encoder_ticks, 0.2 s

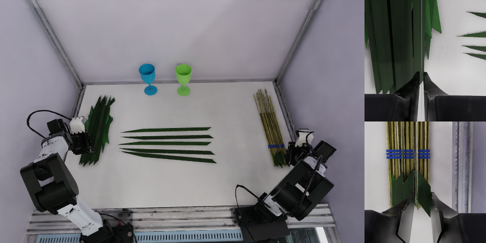R joints -56 77 32 -9 -32 -39, 217 -507 61, 72 -13 -68, -13 -99 5, 20. L joints 20 105 67 -30 25 17, 374 377 66, 48 -28 -83, -10 -96 27, 2. Camera -132 26 985, 54 -7 -84, -14 -99 -1
1406,2919,2407,1951,1679,1602,20,2270,3239,2808,1709,2331,2239,2

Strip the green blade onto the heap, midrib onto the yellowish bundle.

1399,2937,2409,1973,1658,1593,10,2277,3251,2817,1743,2374,2253,0
